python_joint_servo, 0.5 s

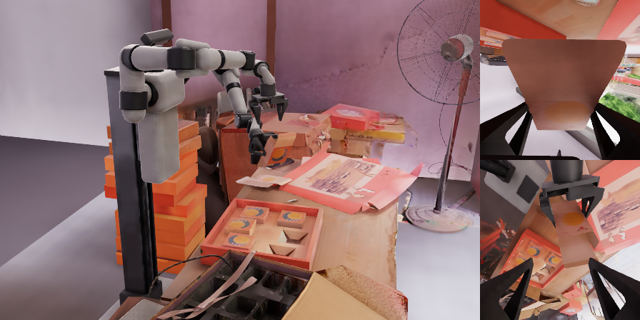R joints -95 23 -73 -105 7 31 -79, 396 76 321, 6 0 -100, 75 66 5, 84. L joints -49 74 -89 -117 -125 28 -6, 402 117 184, 74 -62 -27, 62 78 -7, 80. Camera 906 -1661 824, -32 88 -34, 94 34 0
right.servo_j([-1.653, 0.407, -1.272, -1.824, 0.117, 0.533, -1.386])
right.gripper.move(0.084)
left.servo_j([-0.860, 1.298, -1.554, -2.041, -2.179, 0.488, -0.106])
left.gripper.move(0.080)

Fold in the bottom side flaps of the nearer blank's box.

right.servo_j([-1.729, 0.240, -1.276, -1.678, 0.160, 0.612, -1.496])
right.gripper.move(0.090)
left.servo_j([-0.874, 1.244, -1.630, -1.920, -2.211, 0.668, 0.007])
left.gripper.move(0.077)
